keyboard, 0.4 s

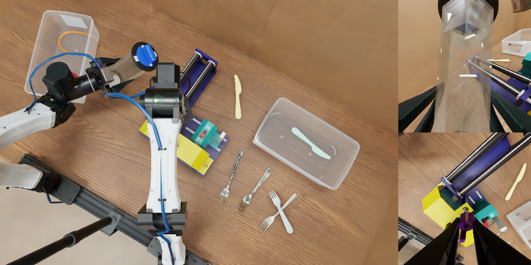R -72 757 169, 0 100 9, 95 -2 30, 23. L -226 769 317, 87 20 44, 38 29 -88, 65. Camera 959, 0 99 16, 100 0 0

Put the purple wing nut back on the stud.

R> a1 f10 x5 L> x40
